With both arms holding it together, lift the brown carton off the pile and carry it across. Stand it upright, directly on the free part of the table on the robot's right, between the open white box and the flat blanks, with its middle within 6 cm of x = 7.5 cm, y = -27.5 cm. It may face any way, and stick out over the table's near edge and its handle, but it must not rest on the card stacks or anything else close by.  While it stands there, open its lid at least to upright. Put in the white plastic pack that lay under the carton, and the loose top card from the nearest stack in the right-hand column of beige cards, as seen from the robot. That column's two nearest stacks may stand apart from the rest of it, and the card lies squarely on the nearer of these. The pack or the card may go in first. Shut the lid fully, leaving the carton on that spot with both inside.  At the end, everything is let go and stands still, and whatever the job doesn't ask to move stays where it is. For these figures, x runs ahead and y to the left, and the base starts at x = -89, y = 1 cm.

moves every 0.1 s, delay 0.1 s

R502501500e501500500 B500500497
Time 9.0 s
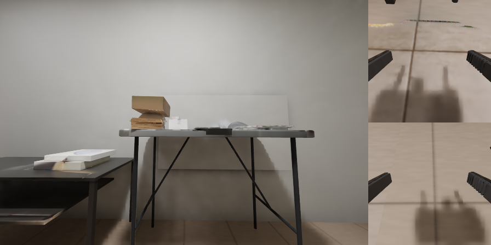C495 R599682389501567574600500499092e602642261 L403697374500567574600498501092e398645245 E500495

R506500500499500500500e506499501 L498503498
R514503498498501502500e511498502 L498503498
R522506495496502503500e517497501 L498502499
R529506493495503503500e522495502
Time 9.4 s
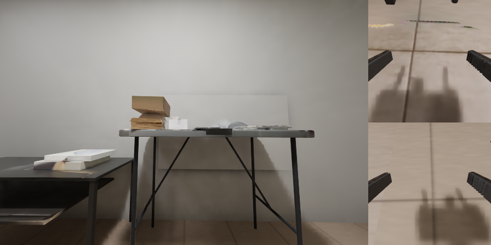C495 R603685387500570572600503497092e605642262 L403697374500567574600498501092e398645245 E500495

R536504492495503504500e527493502
R541503490494504506500e531491502
R546500488493505507500e534488503
R551495486494505508500e538485501
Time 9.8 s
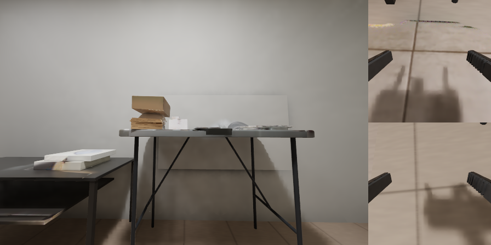C495 R618687383498576565599511491092e617638262 L403697374500567574600498501092e398645245 E500495

R554488484494506510500e541482500
R556480483495507511500e542478499
R557470482496507511500e543475497
R557461481497506512500e543471495
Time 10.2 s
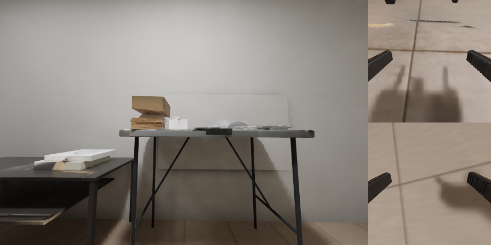C495 R641682375490581558594526480092e634630262 L403697374500567574600498501092e398645245 E500495

R555451480499506513500e542468493
R553440479502506513500e541465489
R550429477504506514500e539461486
R547419475506505514500e537458484
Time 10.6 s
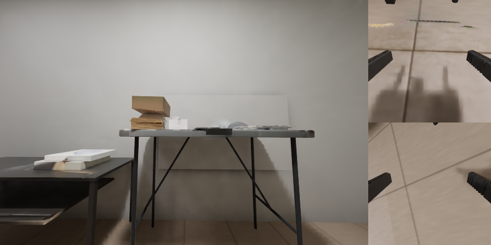C495 R665656364477577560583548471092e653614257 L403697374500567574600498501092e398645245 E500495

R543409473508503513500e534456482
R538401469511502511500e530454479
R532394465513501510500e525454476
R525390460514499509500e521452475
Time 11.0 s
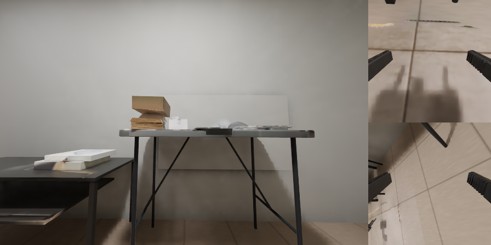C495 R679620353467563570572565476092e664598250 L403697374500567574600498501092e398645245 E500495

R518388454516498507500e517453473
R512387448517497505500e512454471
R504392443517495503500e508455472
R497393438518495501500e503458470
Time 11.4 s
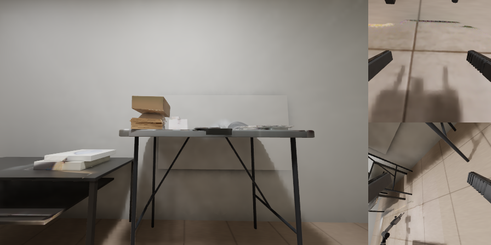C495 R685572333457541581565576496092e671579239 L403697374500567574600498501092e398645245 E500495

R489403436517494499500e500460470
R484411434517494497500e497463471
R479420434516494495500e494466472
R476430436515494494500e492469474
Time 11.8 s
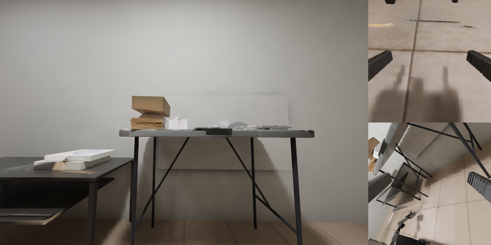C495 R680532305450521584566572522092e670563227 L403697374500567574600498501092e398645245 E500495

R474441440514494493500e491472476
R474451445512495493500e490476479
R475460451510495493500e491480482
R477470459509496494500e491484484
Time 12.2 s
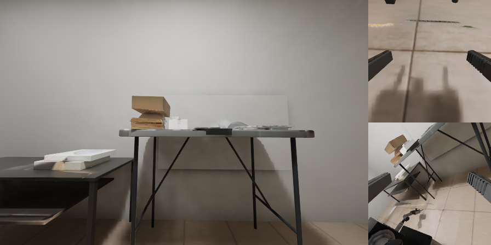C495 R668508280443509582569560541092e667552217 L403697374500567574600498501092e398645245 E500495

R481478468507497495500e493489487
R487485477505498496500e494491491
R493492487502499497500e497495495
R498497496e499499498
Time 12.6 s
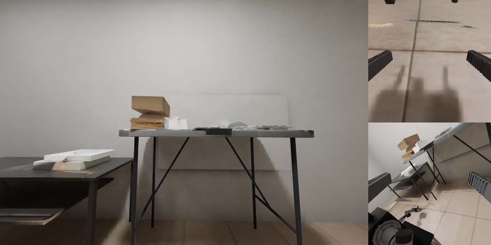C495 R661499267440505580570551550092e664547213 L403697374500567574600498501092e398645245 E500495

hold
hold
hold
hold
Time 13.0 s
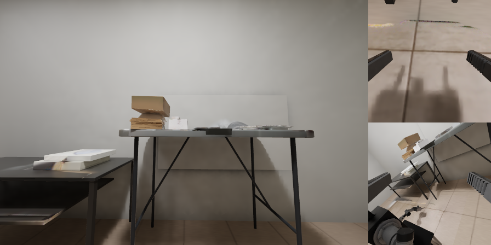C495 R661499266440505580571550550092e664545212 L403697374500567574600498501092e398645245 E500495

R500495501 L500494499500499499500
R500489500 L500488500500498498500
R500486500 L501486500500498497500
R500486501 L500486500500498497500
R500486501 L500487500500498497500
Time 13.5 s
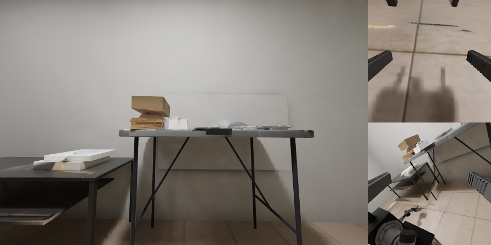C495 R661494267440505580571550550092e662540213 L402693373500568574600496504092e398645245 E500495

R499486501 L500486500501498497500
R499486501e495481509 L500486500501498497500
R500487500 L500487500500498497500
R500487501 L500487500500498497500
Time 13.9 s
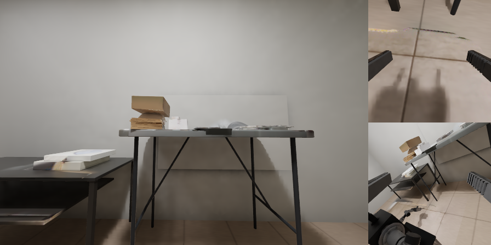C495 R661488266440505580571550550092e659530216 L402687373501567574599491506092e398645245 E500495

R500486501e485466518 L500486500500498497500
R499486502e487474513 L500487500500498497500
R499486502 L500486500500498497500
R501486500 L500486500501498497500
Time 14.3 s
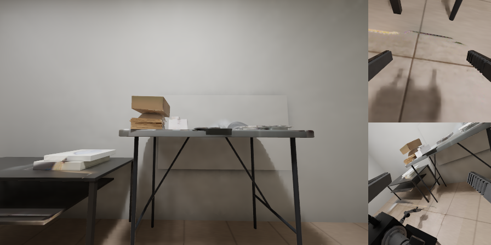C495 R661483267441505580571550549092e655518222 L402681373502567574599487509092e399644246 E500495

R501483499 L500484500501498498500
R500483500 L500484500500498498500
R500485500 L501485500500498497500
R501486500 L500486500500498497500
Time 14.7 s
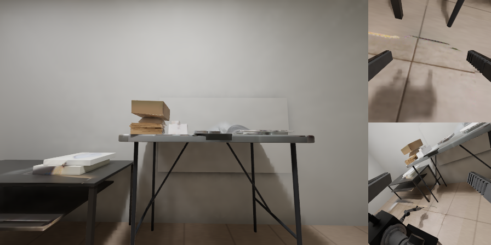C495 R663484270440506580571550550092e657519225 L404683375502566575598484512092e402644247 E500495

R501485500 L500485500500498497500
R500485500 L500484500500498497500
R500485500 L500484500500498497500
R500484500 L500485500500498497500
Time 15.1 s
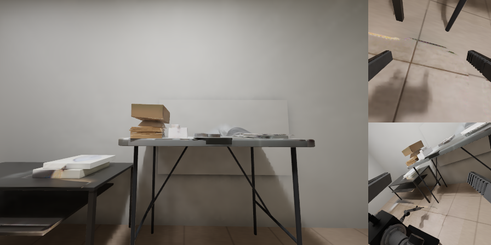C495 R661486267440506580571550549092e655521222 L403685374503566575597479515092e401647246 E500495

R500484501 L500485500501498497500
R500485501 L500484500501498497500
R500486500 L501486500500498497500
R500485500 L500486500500498498500
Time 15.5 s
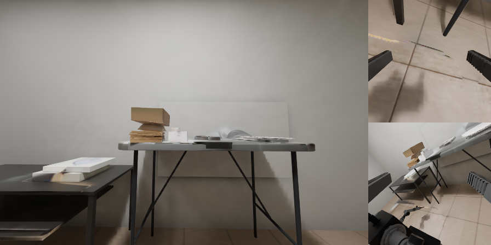C495 R663484269440506580571550550092e658518224 L404682374503565576595475518092e405644245 E500495

R500485500 L500485500500498497500
R500485500 L500484500500498497500
R500485500 L500484500500498497500
R500484500 L500485500500498497500
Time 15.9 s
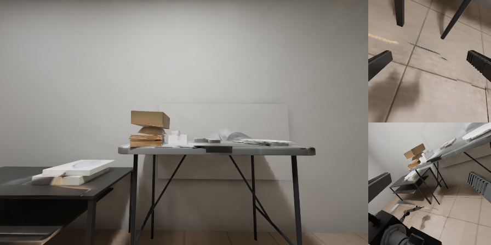C495 R662485268440506580571550550092e656519223 L402683372503565576593471521092e404645244 E500495

R500484500 L500485500500498497500
R500484500 L500484500501498497500
R500486500 L500485500501498498500
R500486500 L500485500500498498500
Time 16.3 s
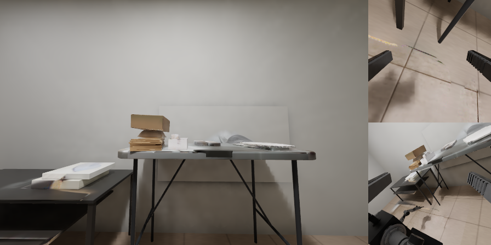C495 R664486270440506580571550550092e658520226 L405684377504564576592467523092e407646248 E500495

R500485500 L500486500500498497500
R500484500 L500485500500498497500
R500484500 L500484500500498497500
R500485500 L500484500500498497500
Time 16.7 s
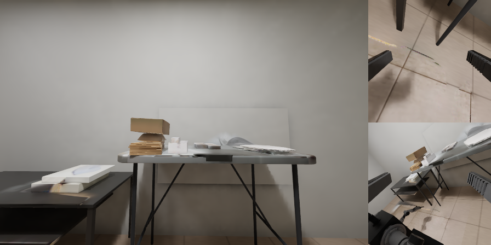C495 R661485270440506580571550550092e655520225 L402683376504564576590464525092e405646247 E500495

R500485500 L500484500500498497500
R500484500 L500485500501498497500
R500485500 L500486500501498497500
R500486500 L501485500500498497500
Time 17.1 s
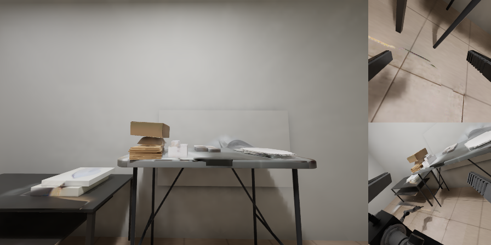C495 R658485266440506580571550550092e652520221 L398683371505564577587460528092e403646241 E500495

R500485500 L500485500500498497500
R500484500 L500485500500498497500
R500485500 L500485500500498497500
R500485500 L500484500500498497500
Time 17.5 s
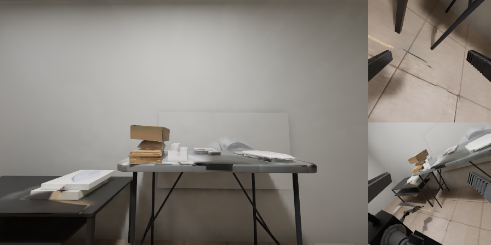C496 R663486269439506579571550550092e658521224 L404685373505564577585456531092e410647243 E500495

R500485500 L500484500500498497500
R500484500 L500484500500498497500
R500485500 L500486499500498498500
R500485500 L500486500501498498500
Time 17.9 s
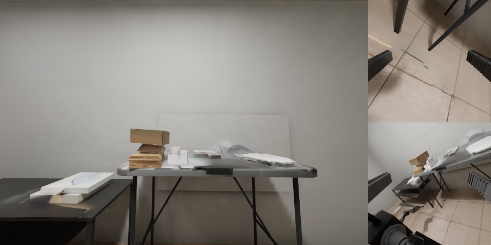C495 R661486269440506580571550550092e656520224 L402684374506564577582453533092e409646245 E500495

R500485500 L500485500501498497500
R500485500 L500484500500498497500
R500485500 L500485500500498497500
R500485500 L500485500500498497500
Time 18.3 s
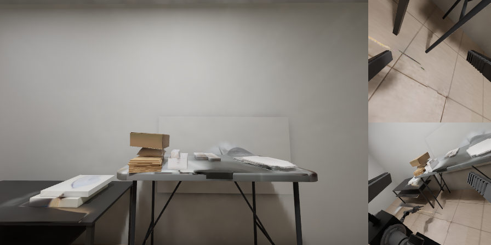C495 R660486268440506580571550550092e655520223 L401684373506563578579450534092e409646243 E500495

R500484500 L500485500500498497500
R500484500 L500484500500498497500
R500486500 L500485500500498497500
R500486500 L500486500501498497500
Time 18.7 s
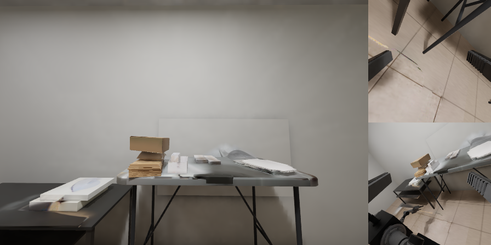C495 R659481266441506581572550549092e652515222 L402680376508562578576446535092e408641246 E500495

R500485500 L500485500501498497500
R500484500 L500484500500498497500
R500484500 L500485500500498498500
R500485500 L500485500500498498500
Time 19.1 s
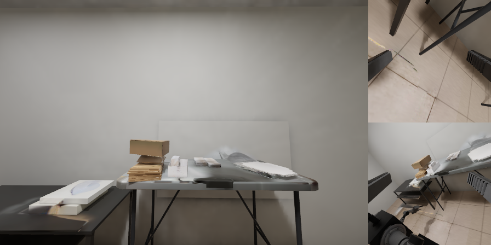C495 R662486269440506580571550550092e656520225 L403684375507561579572443538092e412646244 E500495

R500485500 L500485500500498497500
R500485500 L500484500500498497500
R500485500 L500485500500498497500
R500485500 L500486500500498497500
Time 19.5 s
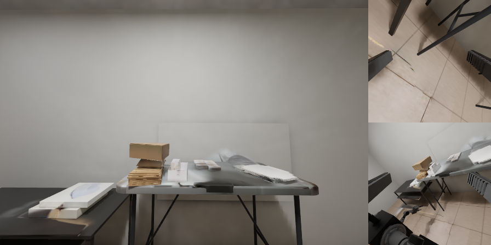C494 R665487266439506579571550551092e659521221 L405685370506561579569440541092e417647240 E500495

R500485500 L500485500501498497500
R500485500 L500484500501498497500
R500485500 L501485500500498497500
R500484500 L500485500500498497500
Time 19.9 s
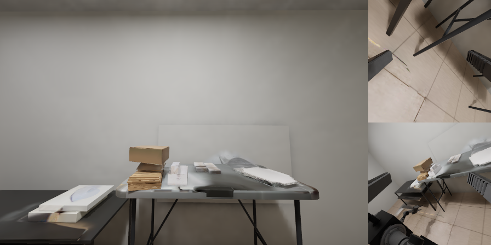C495 R659485267440506580571550550092e654519222 L401683374508560580565436542092e412645243 E500495

R500484500 L500484500500498497500
R500484500 L500484500500498497500
R500486500 L500485500500498498500
R500486500 L500486500500498498500
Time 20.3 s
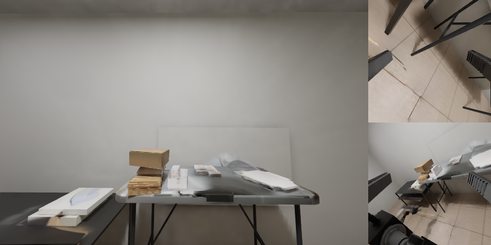C495 R662485268440506580571550550092e657520224 L404684374508560580561434544092e416645243 E500495

R500485500 L500486500500498497500
R500484500 L500484500501498497500
R500485500 L500484500501498497500
R500485500 L500485500500498497500
